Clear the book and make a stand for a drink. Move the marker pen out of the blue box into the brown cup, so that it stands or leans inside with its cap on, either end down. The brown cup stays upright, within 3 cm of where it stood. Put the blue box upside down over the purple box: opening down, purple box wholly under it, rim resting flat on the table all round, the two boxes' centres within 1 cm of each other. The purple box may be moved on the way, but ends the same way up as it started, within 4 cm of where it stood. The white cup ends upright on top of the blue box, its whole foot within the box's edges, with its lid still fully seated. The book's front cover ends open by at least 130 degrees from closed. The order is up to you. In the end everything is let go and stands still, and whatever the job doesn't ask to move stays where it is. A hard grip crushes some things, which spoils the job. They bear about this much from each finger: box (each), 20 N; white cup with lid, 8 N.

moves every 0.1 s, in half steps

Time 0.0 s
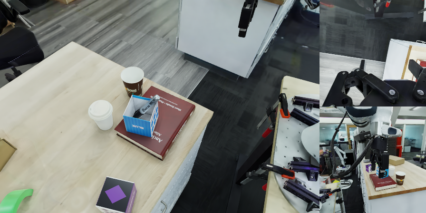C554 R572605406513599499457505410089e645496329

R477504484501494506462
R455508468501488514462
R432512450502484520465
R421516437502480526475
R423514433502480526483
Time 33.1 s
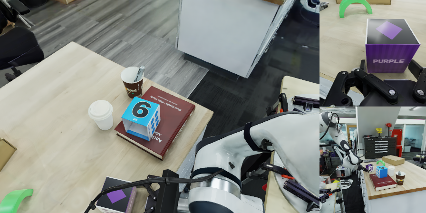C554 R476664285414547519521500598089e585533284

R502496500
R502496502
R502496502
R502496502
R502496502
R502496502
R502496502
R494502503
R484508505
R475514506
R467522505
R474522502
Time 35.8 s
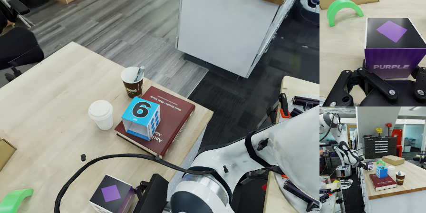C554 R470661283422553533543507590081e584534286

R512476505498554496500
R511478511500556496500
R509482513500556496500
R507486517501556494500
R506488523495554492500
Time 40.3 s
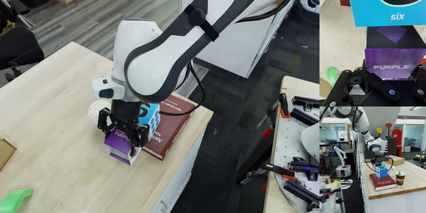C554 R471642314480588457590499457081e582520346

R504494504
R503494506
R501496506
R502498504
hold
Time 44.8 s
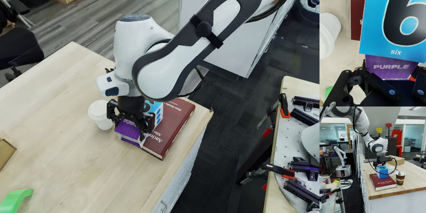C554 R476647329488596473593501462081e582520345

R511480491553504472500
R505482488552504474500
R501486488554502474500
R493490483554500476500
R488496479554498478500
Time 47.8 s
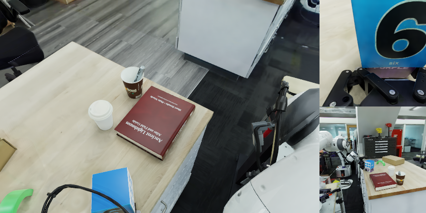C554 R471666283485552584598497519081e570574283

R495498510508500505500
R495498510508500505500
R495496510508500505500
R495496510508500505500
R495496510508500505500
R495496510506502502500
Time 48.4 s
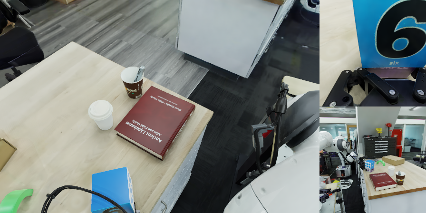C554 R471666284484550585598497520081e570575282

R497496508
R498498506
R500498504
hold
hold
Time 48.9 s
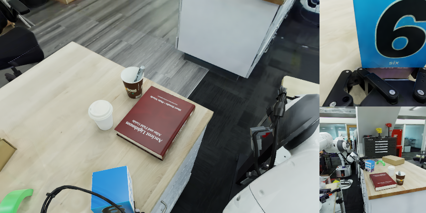C554 R470666284484548586598498519081e570577282

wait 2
R502498500500500500508
R502498500500500500508
R503498486494500501506
R506496472488500501500
R508494456482500500500
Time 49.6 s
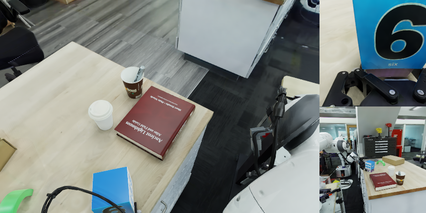C554 R471667284484549586598497519089e570577282

R511492443478500500500
R513492439476502500500
R515492443476502500500
R514494451480502498500
R511496463484502499500
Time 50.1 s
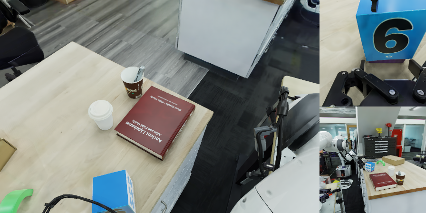C554 R471666276484556581598499520089e571575282

R511498469484502499500
R511498471486502499500
R511498469484502499500
R511496467484502499500
R511496467484502499500
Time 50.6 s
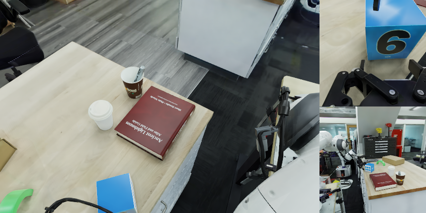C554 R472666272484559579598499520089e571574281

R509496471486502499500
R508496477488502499500
R508498481490502499500
R505498484490502499500
R505498484490502499500
R505498484490502499500
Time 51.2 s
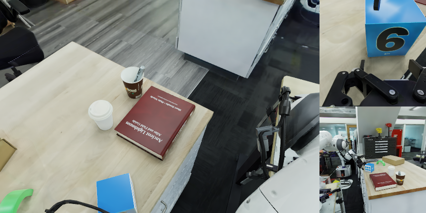C554 R473666270485561578598499520089e571574281

R505498486490502499500
R505496488492502499500
R504496494
R504498500
R506502504
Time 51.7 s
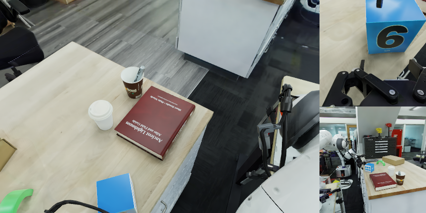C554 R473665268485564575598500519089e571572281

R506502504
R504502504
hold
hold
hold
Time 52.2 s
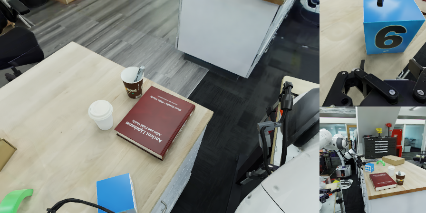C554 R474666269486564575598499519089e571571282

hold
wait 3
R498500498486502499500
R500498496472506496500
R502496498458510494500
R506488501453512492500
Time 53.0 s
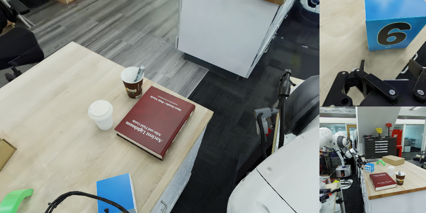C554 R473667267487572568598501518089e570567284

R510486503449512492500
R514486501447510489500
R518474502449510490500
R518462502449510490500
R518418502453510492500
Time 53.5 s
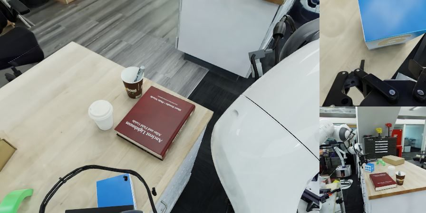C554 R472664266496592540600502507089e567551298

R516382503454512494500
R513362513460518497500
R510358521464522499500
R507392539474532500500
R504428550482538500500
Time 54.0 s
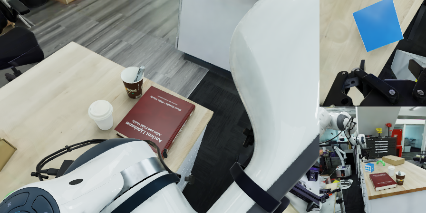C554 R472638268501599513599501488089e572532312

R499456556488546503500
R495470554490550503500
R494476550490546503500
R490474545492542503500
R491480533496576506500
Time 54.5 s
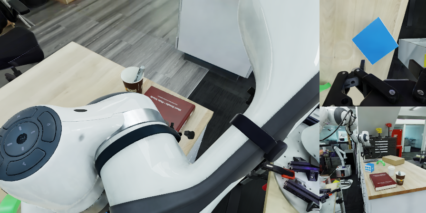C554 R472632277502600506590500457089e575526317

R492488519499610508500
R495494508501636508500
R496498500503648508500
R496498498503652508500
R494498499505654508500
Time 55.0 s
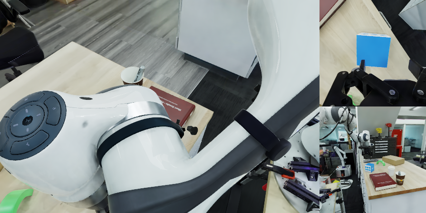C554 R472631279503600504532503405089e577524315

R492498501505656508500
R492498501505656510500
R492498501505656510500
R494498499503656508500
R494496499503658508500
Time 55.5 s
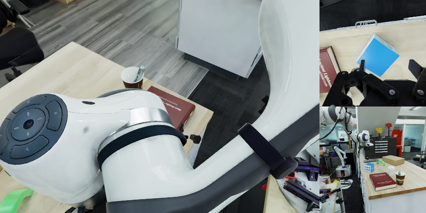C554 R472631279502600504427504431089e579523310

R494496499503658508500
R494494522495620510500
R494494544485582513500
R496492568479554516500
R503488585474544518500
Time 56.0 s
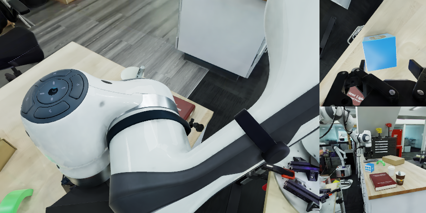C554 R470631286495600497400495493089e582520310

R507484589470538520500
R509482587470536522500
R511482581470534522500
R512482577470530524500
R508482573470528524500
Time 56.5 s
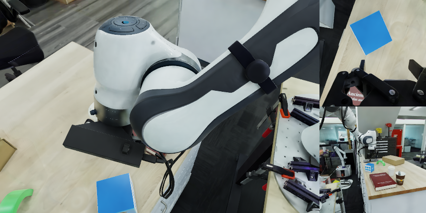C554 R470630304478596481405483524089e588513320

R506484575472528524500
R502488574472528524500
R498490572472528524500
R496496572472528524500
R492498570474528526500
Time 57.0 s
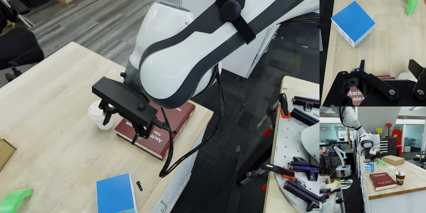C554 R471629321458586471418478552089e592509327

R488502569474528526500
R484506567474526526500
R480508567474526528500
R474510568474528528500
R468512568474528528500
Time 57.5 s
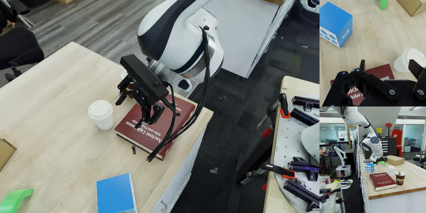C554 R474632337439573470437479575089e593509335

R464516565474528528500
R458514565471528530500
R456512567471528532500
R450518564471528534500
R446524564473528536500
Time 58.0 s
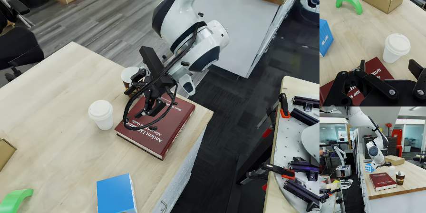C554 R474637351423559474461488591089e590512341

R438536547475528534500
R433542530479524530500
R430540518486518525500
R433528512492512521500
R431518510496508520500
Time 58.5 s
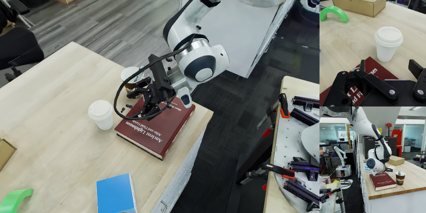C554 R471646355414548481477499597089e584518346

R433512510498508520500
R435508511498506518500
R437508509500504518500
R439508507501504516500
R441508507501504516500
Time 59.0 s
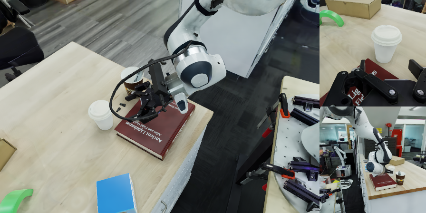C554 R469650355412544484483502599089e581521347

R441510507501504516500
R443506505503502516500
R446502503505500514500
R448496504505498514500
R450492504507498513500
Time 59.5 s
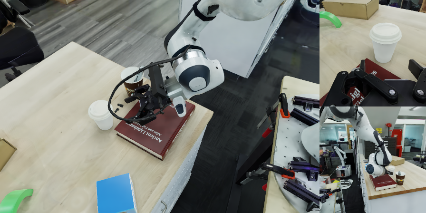C554 R468652355411542485485504599089e579523348

R451490504507498513500
R451490504507498513500
R460494503505498510500
R470498503503498506500
R484500505
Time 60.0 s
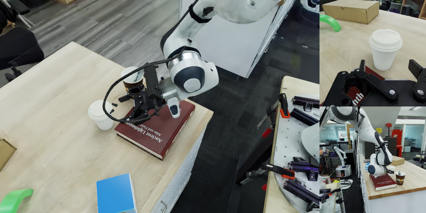C554 R462651355409538485484501599089e577526348

R494500505
R500498504
R504496500
R504496498
R504496498
R504496498
R504496498
R504496498
R504496498
R504496498
R504496498
R484502497
R466510493
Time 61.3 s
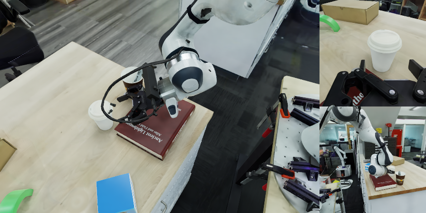C554 R460651356409538485484500599089e576527348

R447518489
R431530490
R424542494
R422548495
R442544501498504496500
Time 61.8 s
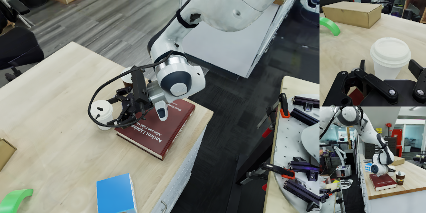C554 R451652352408536484482499598089e572532347

R459538507496504496500
R477532510497506494482
R485526513497506494482
R489520511497504494485
R491518509496504496494
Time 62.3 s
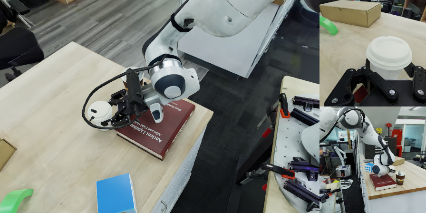C554 R448654353408536484483499599071e570535347

R494496505
R496474502
R498442496
R503416490
R510380477500496498500
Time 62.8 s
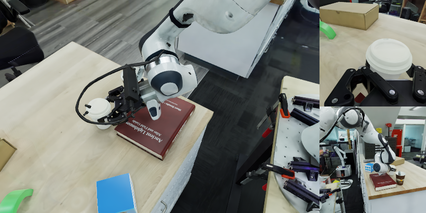C554 R446651354408537486485500599071e570534347

R519352465500492498500
R536362433500476498500
R554382406502462498500
R563418397500454498500
R567446397500452498500
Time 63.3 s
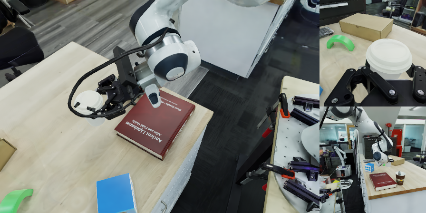C554 R447628341412538471469500595071e580521343

R559466419500458500500
R555470416498458502500
R556470412496456502500
R551470418496460502500
R554472412496458502500
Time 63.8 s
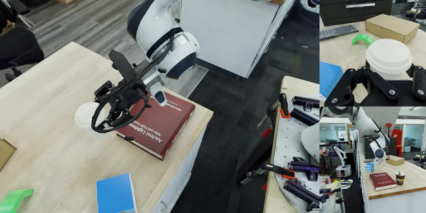C554 R451625328421539453449499586071e583518342

R556474404496456502500
R556478408496458500500
R558484405498458500500
R558488403498458500500
R559490401498458500500
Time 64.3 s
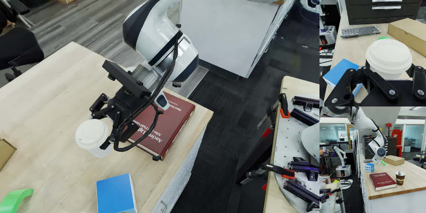C554 R457623311435538434429499570071e583517341

R559492399498458500500
R559496397496458498500
R557500396496458498500
R554508402496458498500
R550514412498462498500
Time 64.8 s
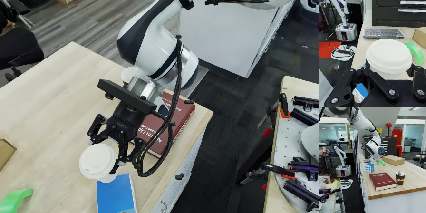C554 R464623293452538421415499552071e583518339

R540518425496468500500
R529514444496476500500
R521520462496482500500
R518522473496486500500
R518524479496488500500
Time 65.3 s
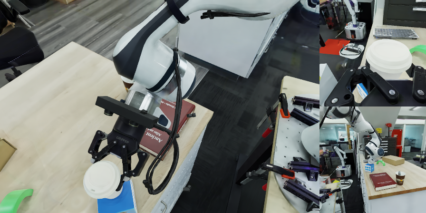C554 R467626286459539417410500544071e580520338

R518522481496490502500
R515516483498490502500
R513514485498490504500
R513512487498490504500
R513514487498490506500
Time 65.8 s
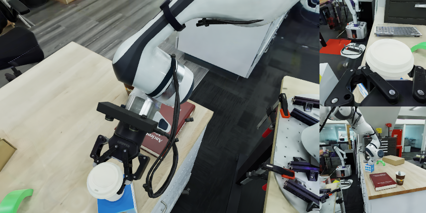C554 R467631285460539417410502544071e578522338

R513516487498490506500
R513512487498492506500
R513506489498492504500
R511500489498492504500
R511496489498492506500
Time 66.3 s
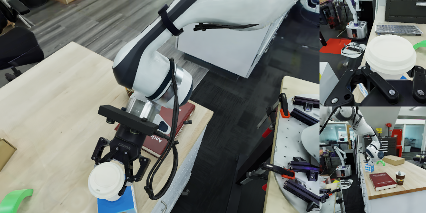C554 R468633285461539417410502544071e577523339

R511494489498492506500
R513496489498492504500
R513496491498494504500
R510498495498494502500
R508500499
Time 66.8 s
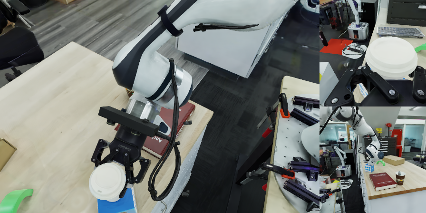C554 R468633283462537415409500541071e577523339

R506500501
R504500502
hold
hold
hold
